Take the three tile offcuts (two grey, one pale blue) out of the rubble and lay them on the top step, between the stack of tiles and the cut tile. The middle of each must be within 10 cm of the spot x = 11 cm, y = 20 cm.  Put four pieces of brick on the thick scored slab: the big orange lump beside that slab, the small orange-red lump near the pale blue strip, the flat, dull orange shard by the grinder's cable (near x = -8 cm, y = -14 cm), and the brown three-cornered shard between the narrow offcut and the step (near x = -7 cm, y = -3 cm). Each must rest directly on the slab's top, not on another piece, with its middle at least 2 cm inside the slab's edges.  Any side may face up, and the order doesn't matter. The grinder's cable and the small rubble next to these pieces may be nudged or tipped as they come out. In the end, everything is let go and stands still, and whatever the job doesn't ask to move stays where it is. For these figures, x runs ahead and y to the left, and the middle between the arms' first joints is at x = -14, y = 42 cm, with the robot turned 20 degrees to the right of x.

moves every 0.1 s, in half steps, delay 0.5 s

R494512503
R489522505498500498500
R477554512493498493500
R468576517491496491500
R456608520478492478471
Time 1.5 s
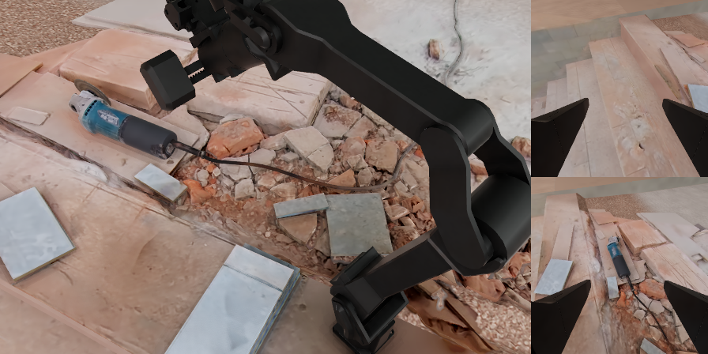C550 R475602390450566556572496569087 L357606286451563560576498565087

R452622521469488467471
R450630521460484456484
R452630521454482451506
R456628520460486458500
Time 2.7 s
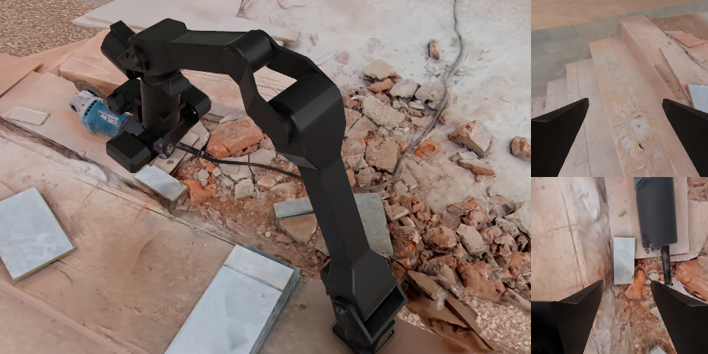C550 R452661401486598510557500582056 L357606286451563560576498565087

hold
R500510500
R502518500
R502534500498500500500
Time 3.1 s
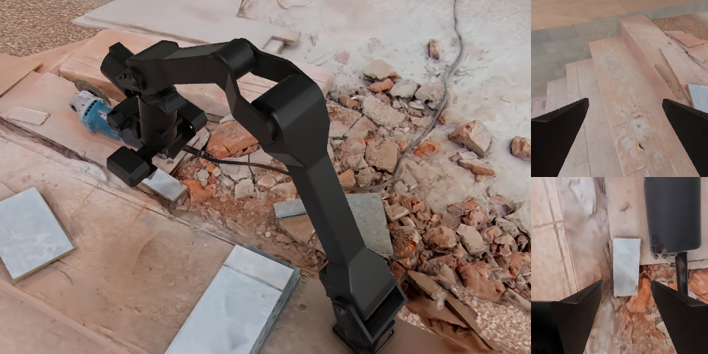C550 R451667401486599510556500583056 L357606286451563560576498565087

R504548500
R502550502
R500546500
R498534500
R500526500
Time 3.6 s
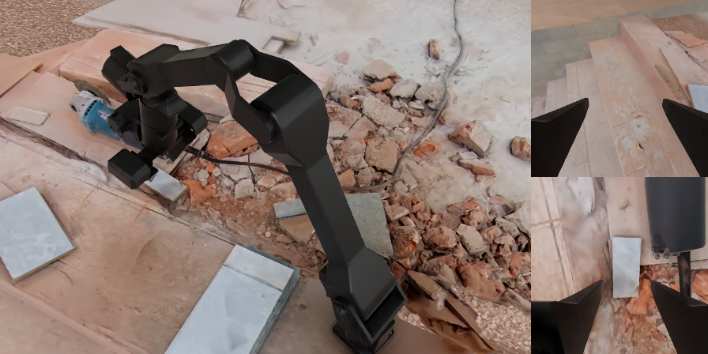C550 R451670401486599510557500582056 L357606286451563560576498565087

R500516500500502500460
R500506500500502500460
R500500500500500500460
R500500500500500500461
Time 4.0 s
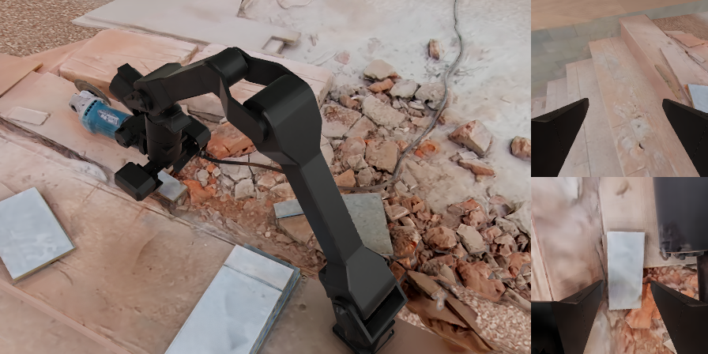C550 R452679402487599509557500582056 L357606286451563560576498565087

R500500498500500500461
R500500500500500500461
hold
hold
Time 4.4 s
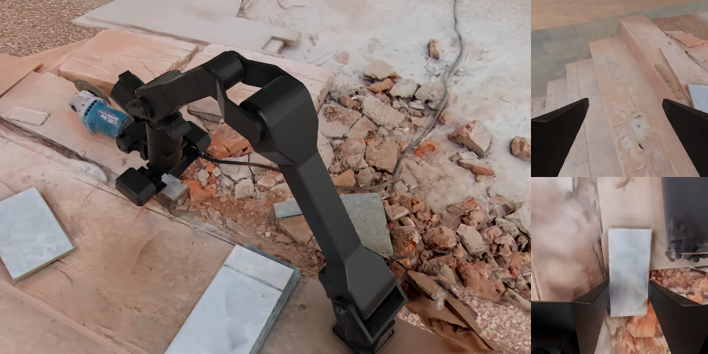C550 R451681401486599509557500582040 L357606286451563560576498565087

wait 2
R500488500
R502476498
R499446494500498500490
R497424492500496502490
R490416461500486502490
R482420432500476500490
R474442399498460500490
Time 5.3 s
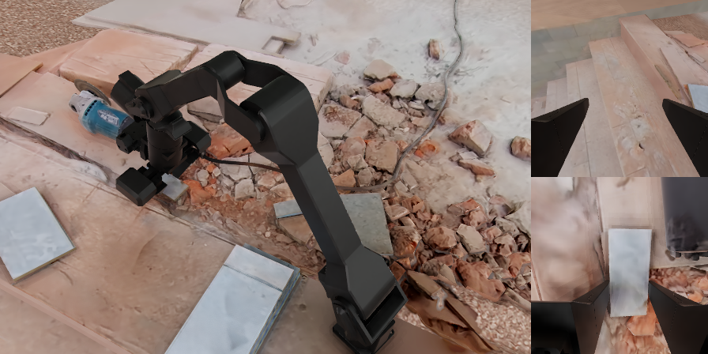C550 R452679401487599509557500582040 L357606286451563560576498565087

R469464380496450502490
R471496383496458502490
R472516391498470500490
R481538428498484500490
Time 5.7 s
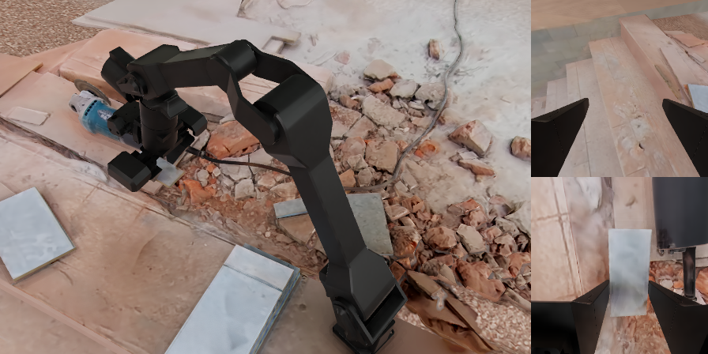C550 R450664394486599508550500587040 L357606286451563560576498565087

R488546457500492502490
R495542485
R497532494
R498516500500500500521
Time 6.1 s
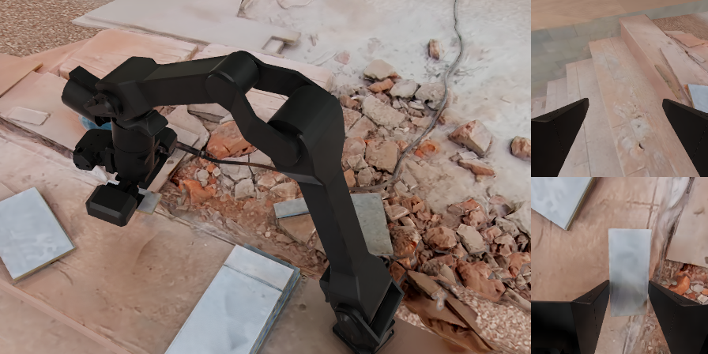C550 R444661371484599501524503597040 L357606286451563560576498565087

R500504502500500500521
R500498500500500500520
hold
hold
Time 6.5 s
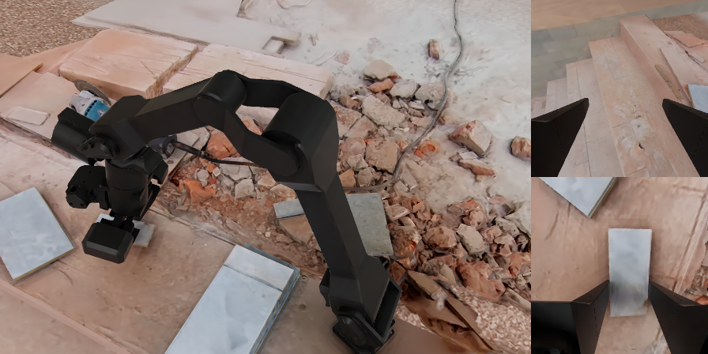C550 R442669365483599500520503598040 L357606286451563560576498565087

hold
hold
hold
hold
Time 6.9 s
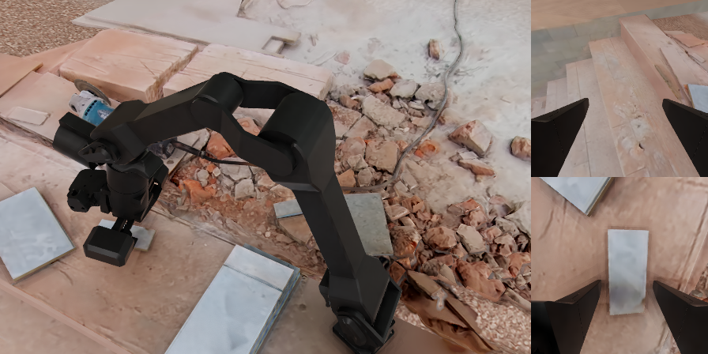C550 R443670365483599500520503598059 L357606286451563560576498565087

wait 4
R500490500
R502478500
R505458507500504500500
R513444513500508500500
R532454539502524502500
R551472557502536502500
R560492568502556504496
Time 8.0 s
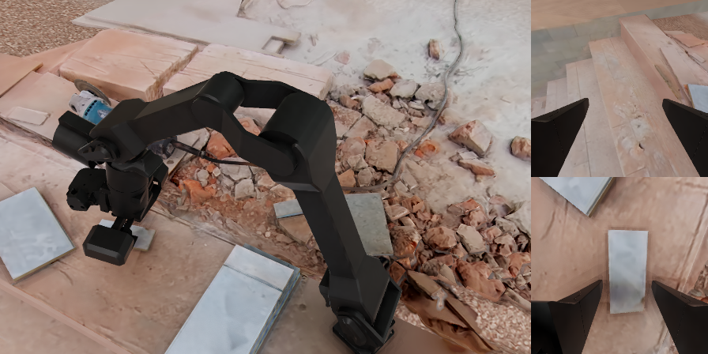C550 R443668365483599500520503598059 L357606286451563560576498565087

R560502568503570506500
R564514570503576506500
R565520575504574504500
R560530568502554504500
